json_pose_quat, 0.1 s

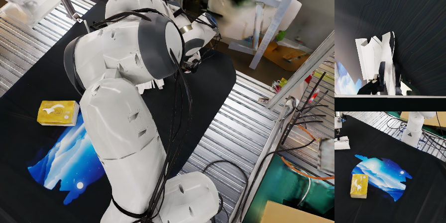R 445 332 20, -41 45 -79, 49 -62 -61, 14. Camera 12 -28 859, 33 25 -91, 55 -83 -3
{"arm": {"position": [0.445, 0.332, 0.020], "rotation": [0.296, -0.892, -0.316, 0.127], "gripper": 0.014}}

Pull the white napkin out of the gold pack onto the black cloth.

{"arm": {"position": [0.451, 0.337, 0.023], "rotation": [0.307, -0.888, -0.323, 0.111], "gripper": 0.016}}
